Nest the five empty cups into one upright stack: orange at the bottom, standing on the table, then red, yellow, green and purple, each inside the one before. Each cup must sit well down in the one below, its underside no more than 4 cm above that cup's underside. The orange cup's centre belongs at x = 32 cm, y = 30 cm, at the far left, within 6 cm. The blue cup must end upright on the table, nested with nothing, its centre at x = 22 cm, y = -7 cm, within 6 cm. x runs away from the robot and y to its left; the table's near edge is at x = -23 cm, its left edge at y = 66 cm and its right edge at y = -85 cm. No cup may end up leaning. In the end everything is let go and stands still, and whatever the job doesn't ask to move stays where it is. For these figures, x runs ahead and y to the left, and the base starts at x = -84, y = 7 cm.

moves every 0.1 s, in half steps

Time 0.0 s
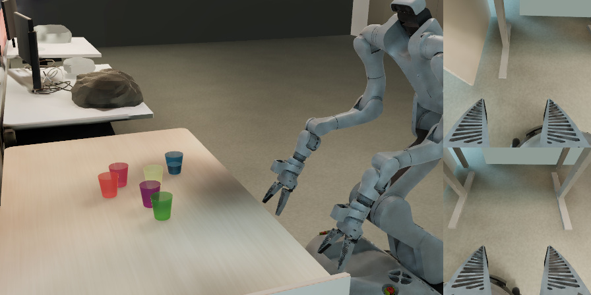C520 R551766770453586482463500593119e665660804 L595766665455587482463499593119e709660698 E500533

R480462512496498511500 L482460502497508514500 B500500502 E498499
R460422525490496524500 L464422503494516526500
R452406535488494530500 L460404503492518531500
R456408534489492528500 L460404503490518530500
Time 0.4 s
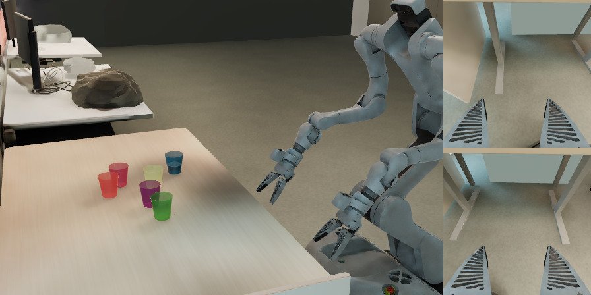C520 R543751774441577474460501592119e671659811 L588751665439578484472498596119e717658696 E500533

R456406534489494528500 L459404505491520529500
R455404532489494528500 L458404507493520529500
R460406531490494526500 L461402506493520529500
R459404533490494526500 L464402509494518526500
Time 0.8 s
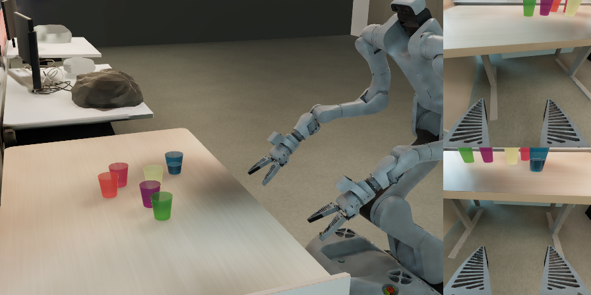C520 R534732781429562466457500590119e675657820 L579731667423563490486499599119e725654692 E500533

R464404537492496520500 L466402515496518520500
R468404541493496517500 L467400519500518517500
R469402539494496515500 L468398520500516517500
R469404539494496515500 L468400522498516516500
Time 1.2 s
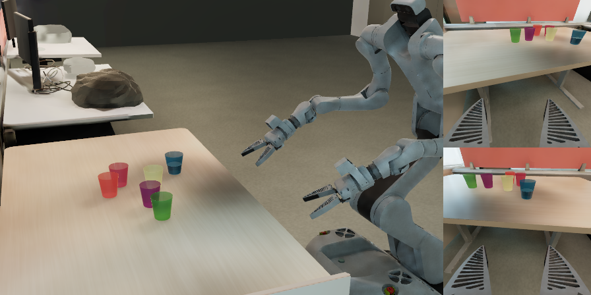C520 R527712789423552462455499589119e676656826 L573711670415552499498499600119e727652687 E500533

R469402539492496514500 L467402523499516514500
R469402539492496514500 L464402520499516513500
R461408543496500509500 L446410517500516506500
R456412547 L429420517498514499500
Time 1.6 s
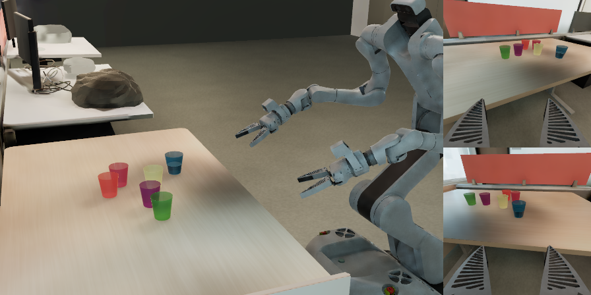C520 R520694798420545459454500589119e672656832 L564695674412548508508499600119e722652681 E500533

R451412547501502498500 L418420517497514497500
R449412546503502497500 L418416517499514497500
R449412546 L418414512499512497500
R448410548501502498500 L418414512499512497500
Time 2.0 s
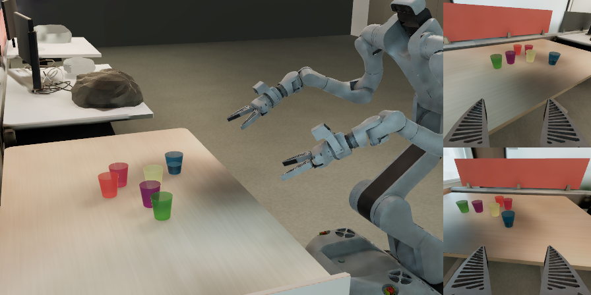C520 R510678809421547461456500590119e659656837 L549680679415551516518499598119e703653671 E500533

R467444528 L448444505498508499500
R487476506 L480474496
R500496496 L497500501
L499504502
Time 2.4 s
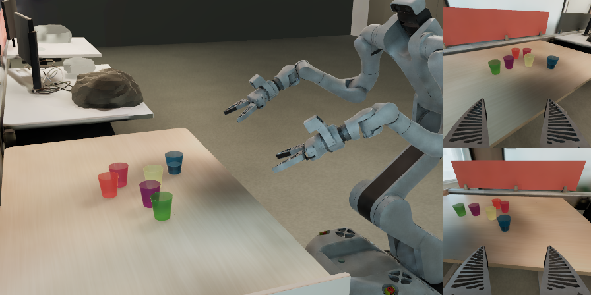C520 R508673812420547462456500590119e653655839 L545675679415551517520500598119e695652667 E500533

L499502502
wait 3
B505499497
B510498495
B515497494
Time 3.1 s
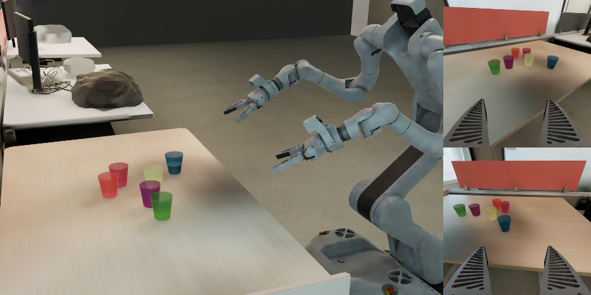C520 R507673811421547462456500590119e652655839 L544675679416551518520499598119e694652667 E500533

B519496494
B520495493
B521495492
B521495492
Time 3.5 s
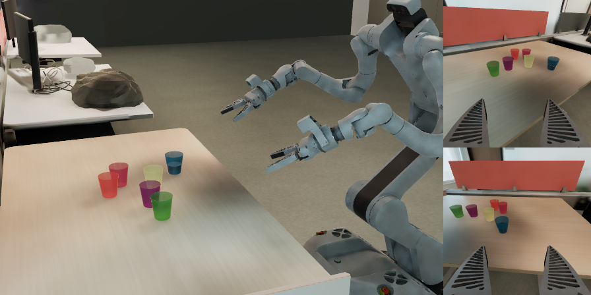C520 R503673812420547463457500591119e649655838 L539675679416551519521499598119e689652666 E500533

B521495492
B521495492
B521495492
B521494492
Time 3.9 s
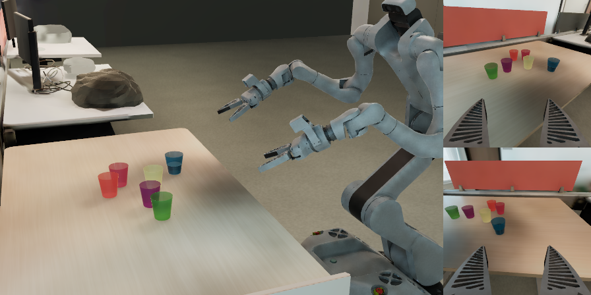C520 R499673814419547464459500591119e645655838 L533675681416551520523499597119e683652664 E500533

B521494492
B521494492
B521495493
B521495493
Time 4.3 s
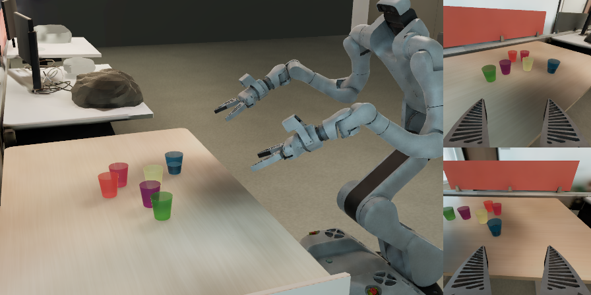C520 R495673816419547465460500592119e642655837 L527675682416551521524499597119e676652664 E500533

B521495492
B521495492
B521494492
B521494492
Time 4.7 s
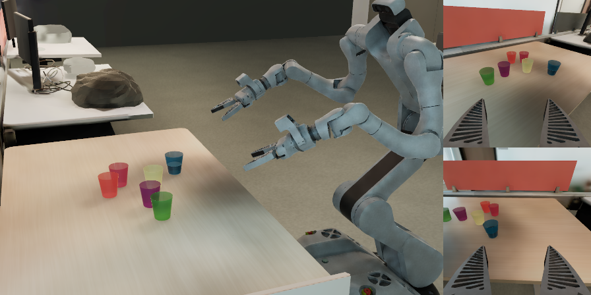C520 R492673818418547466462500592119e638655837 L521675684417551522526499597119e670652663 E500533

B521494492
B521495493
B521495493
B521495492
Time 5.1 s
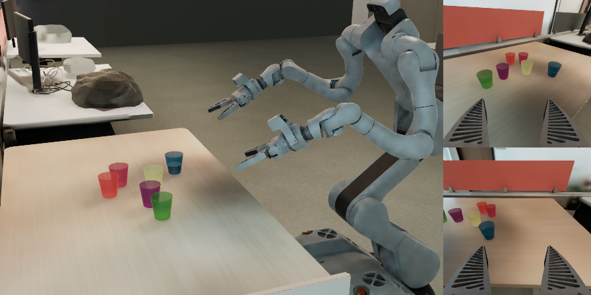C520 R488673820418547467463500593119e635655837 L515675685417551524527499596119e664652662 E500533

B521495492
B521494492
B521494492
B521494492
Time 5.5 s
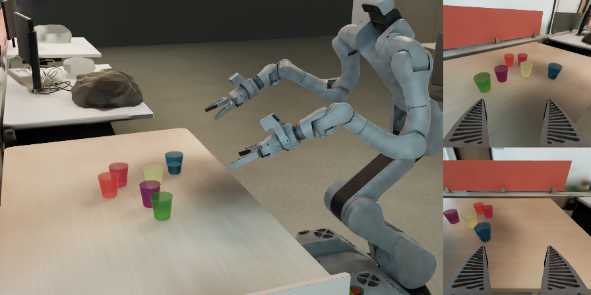C520 R484673822417547469465500593119e631655837 L509675687417551525529499596119e658652661 E500533

B521495492
B521495492
B521495492
B521495493
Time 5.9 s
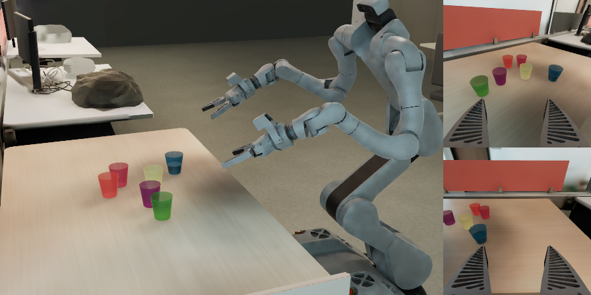C520 R480673824417547470466500594119e627655836 L503675689418551526530499595119e651652661 E500533

B521495493
B521494493
B521494492
B521494492
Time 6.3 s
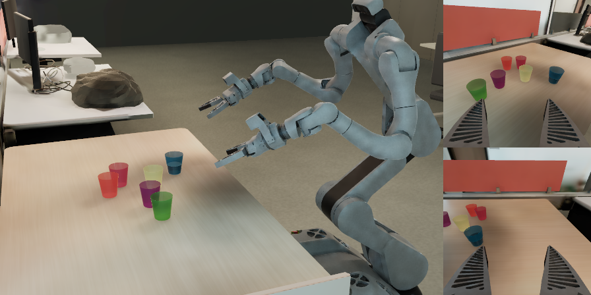C520 R476673826417547471467500595119e624655836 L497675690418551527531499595119e645652661 E500533

B521495492
B521495492
B521495492
B521495492
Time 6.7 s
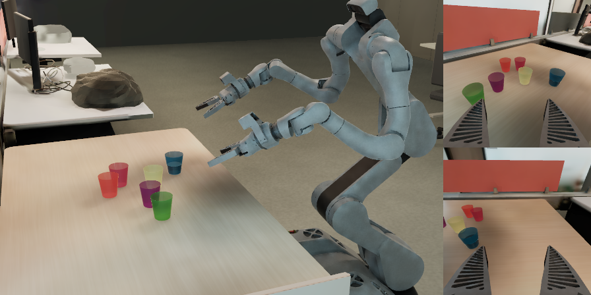C520 R472673829416547473469500595119e620655836 L491675692419551529533499594119e639652660 E500533

B521495492
B521495493
B521495493
B521494492
